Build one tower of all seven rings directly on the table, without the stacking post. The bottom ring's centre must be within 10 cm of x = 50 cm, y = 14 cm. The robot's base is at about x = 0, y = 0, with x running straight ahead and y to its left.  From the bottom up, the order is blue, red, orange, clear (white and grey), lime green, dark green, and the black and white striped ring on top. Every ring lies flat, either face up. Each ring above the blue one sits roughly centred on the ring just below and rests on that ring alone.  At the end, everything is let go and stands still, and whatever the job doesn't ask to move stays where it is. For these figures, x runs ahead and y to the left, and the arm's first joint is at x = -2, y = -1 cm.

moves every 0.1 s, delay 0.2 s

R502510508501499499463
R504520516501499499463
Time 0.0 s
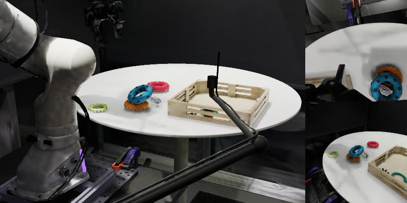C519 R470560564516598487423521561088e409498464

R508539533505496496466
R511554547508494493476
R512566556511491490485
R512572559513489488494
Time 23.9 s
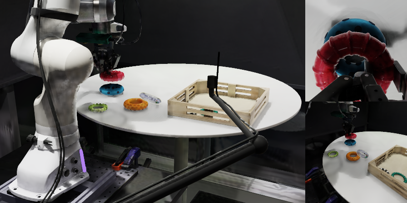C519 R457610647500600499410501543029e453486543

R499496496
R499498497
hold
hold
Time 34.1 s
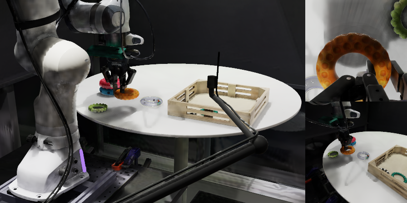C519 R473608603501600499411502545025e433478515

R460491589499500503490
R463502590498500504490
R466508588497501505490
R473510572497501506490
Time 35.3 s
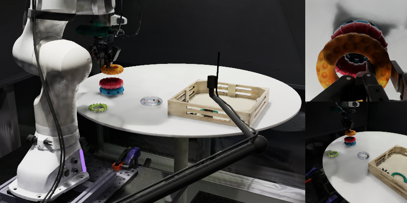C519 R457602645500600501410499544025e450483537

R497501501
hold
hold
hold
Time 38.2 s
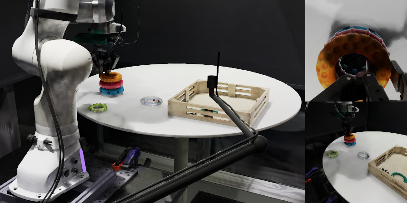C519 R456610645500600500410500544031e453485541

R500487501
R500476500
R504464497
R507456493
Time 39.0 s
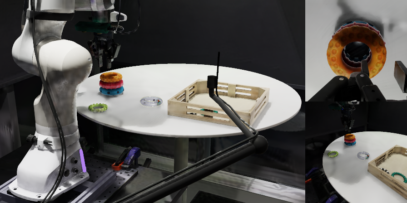C519 R460597643499600501410499545037e447481533

R569527429
R566535432
R558540441
R551543448
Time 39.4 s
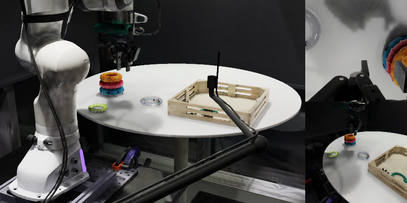C519 R482601624499600499411500545037e445479526

R535540465
R522536479
R510526492
R505517499
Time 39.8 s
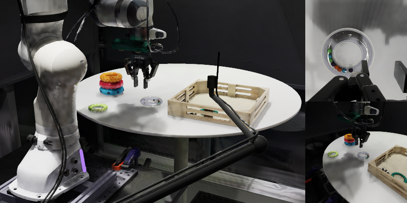C519 R495612610499600500411499546037e447479524

R504510502
R504507502
R504506502
R504506502
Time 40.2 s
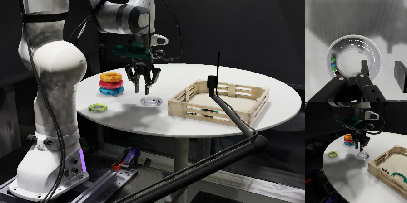C519 R495615609499600500411499545037e449479525

R503504502
R501502503
R500500503
R500499503
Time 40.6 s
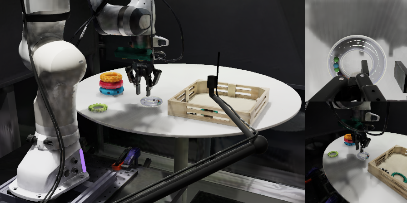C519 R496617609500600499410500544037e450480526

R500498502
hold
hold
hold
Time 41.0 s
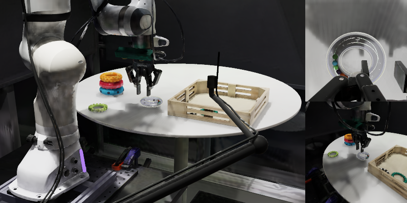C519 R496616610500600499410500544037e451480526

hold
hold
hold
hold
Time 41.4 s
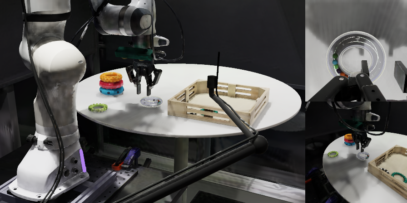C519 R496616610500600499410500544037e451480526

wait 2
R499509499500500500509
R499519500500500500509
R499523501500500501506
R500525502
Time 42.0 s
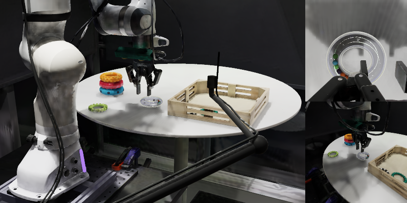C519 R496617610500600498410501544047e452480527

R501518503
R502511503
R503505504
R504502504
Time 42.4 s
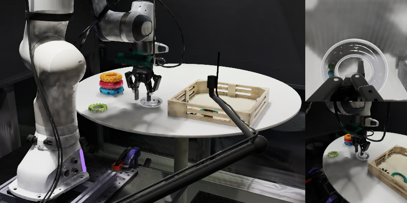C519 R495623609498600497410500544046e455481529

R504501504
R504501504
R503502502
R502502501
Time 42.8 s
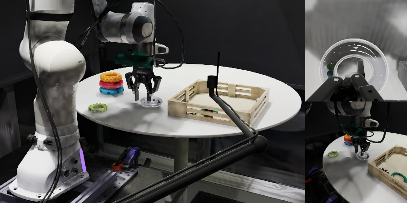C519 R495623610499600498410500544046e456482530

R501502500
hold
hold
hold
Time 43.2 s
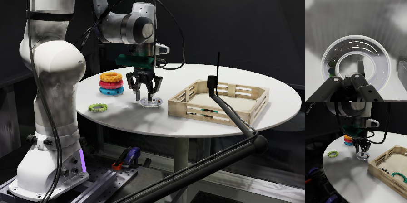C519 R496624610499600499411499545046e456482530

hold
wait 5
R499500499500500499460
R499501499500500499460
R499500499500500500460
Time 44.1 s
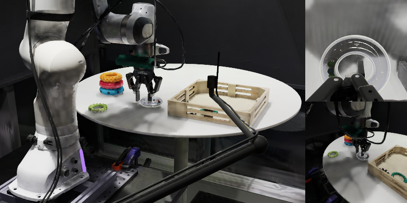C519 R496624610499600499410500544043e456482530

R500499499500500500466
R500498499500500500476
R500497499500500500477
R500490499500500500477
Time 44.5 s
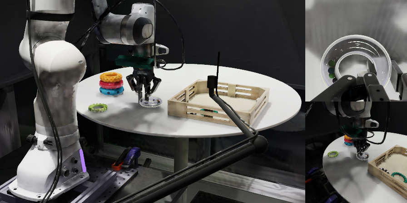C519 R496624610499600499410500544023e456482530

R500482499500500500477
R500462499
R498444499
R486430507
R473423516
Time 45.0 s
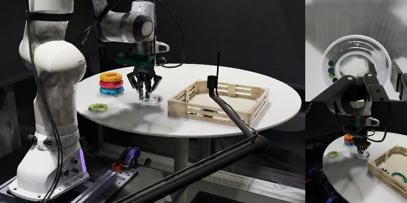C519 R497619611500600500411500545023e452481528

R451436533
R436453546
R425474555498500503490
R422489560498501504490
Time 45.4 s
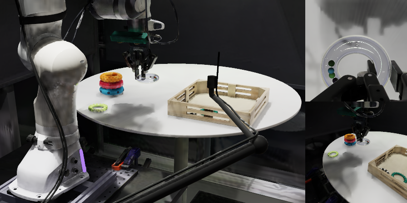C519 R488599619503600501410502543023e443478523

R428497558498501504490
R437501556497501504490
R453502546496502504490
R465501537496502504490
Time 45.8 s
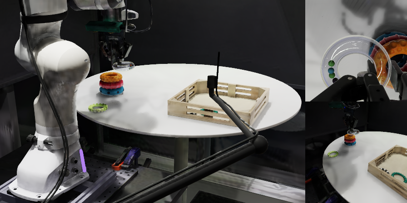C519 R465596636503600503410501543023e442479527

R481500523496502503490
R491499513497501503490
R497498506497501502490
R498497502497501501490
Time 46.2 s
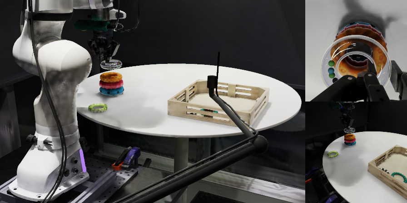C519 R457597644501600502410500544023e446481533

R498496501497501501490
R498496500497501501490
R498497501
R499498501
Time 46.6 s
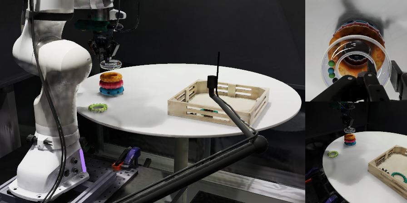C519 R457597645500600501410500544023e447482535

hold
hold
hold
hold
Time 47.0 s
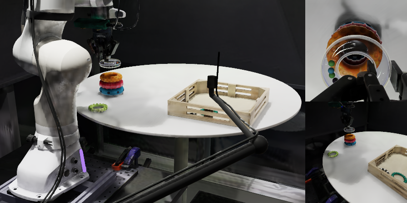C519 R456596645499600500410500544023e448482535

hold
hold
R500510499
R500521498
R500525498
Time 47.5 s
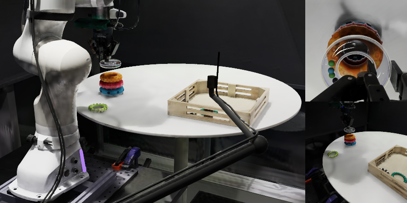C519 R456597645499600499410500544023e449482536

R499525500
R499518502
R500511502
R500506502
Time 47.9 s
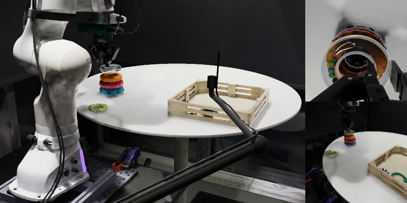C519 R456603644499600497410501544023e451483538

R500503502503500499490
R501503502503500499490
R500503502503500499490
R500503501
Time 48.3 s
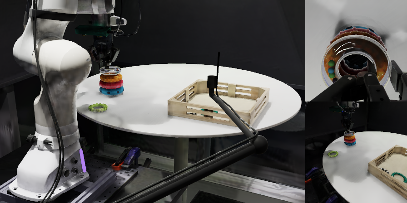C519 R456603644499600497410500544023e451484539

R500502499
hold
hold
R501498499
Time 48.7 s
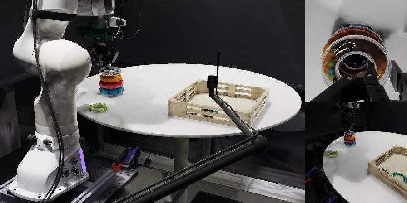C519 R456605645499600499410500544023e451484539

R501498498
R500498499
R500499499
hold
